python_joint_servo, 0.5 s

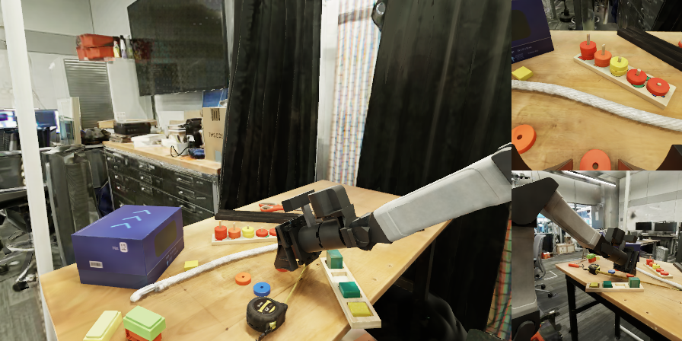R joints 2 94 56 12 0 0, 469 19 22, 90 4 -44, 4 -100 0, 51. Camera 67 476 393, 72 -66 -23, -68 -73 -2
arm.servo_j([0.040, 1.643, 0.984, 0.203, -0.001, 0.002])
arm.gripper.move(0.051)

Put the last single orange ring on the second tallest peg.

arm.servo_j([0.040, 1.675, 0.992, 0.215, -0.001, 0.002])
arm.gripper.move(0.050)
